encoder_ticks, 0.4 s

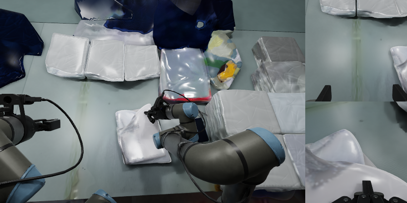R joints -73 -119 -123 3 122 -40, 566 -66 68, 29 65 -71, 91 -41 0, 0. L joints -46 -55 -109 -85 72 40, 379 313 435, 48 0 -88, 0 -100 1, 87. Camera 142 7 1051, 45 -10 -89, -5 -99 9
1221,698,649,2084,3437,1592,0,1526,1427,805,1077,2867,2504,87

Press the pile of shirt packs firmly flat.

1221,687,648,2095,3437,1592,0,1526,1427,805,1077,2867,2504,87
